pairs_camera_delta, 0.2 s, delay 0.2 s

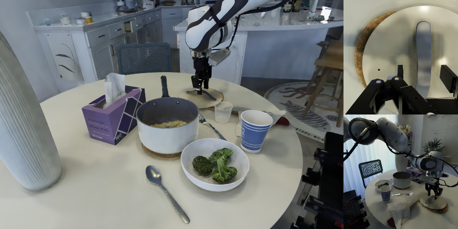R 145 -115 930, 14 82 56, -59 52 -62, 58. Camera 435, -3 -86 -51

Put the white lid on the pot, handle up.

position x=-7 y=+8 z=+11 rotation rx=-0.6 ry=-2.4 rz=+2.1 grip=-1
